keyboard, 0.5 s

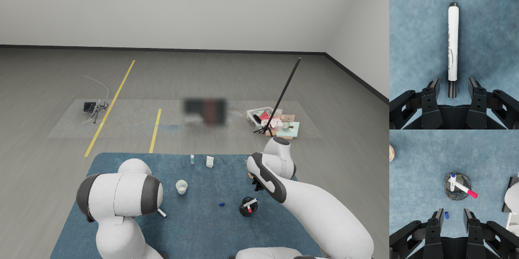R 358 860 414, -7 99 -14, 3 -13 -99, 32. L -229 1097 399, 2 100 -1, -61 1 -79, 44. Camera 1124, 2 72 69, 100 -3 0

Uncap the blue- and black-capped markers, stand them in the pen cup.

R> x1
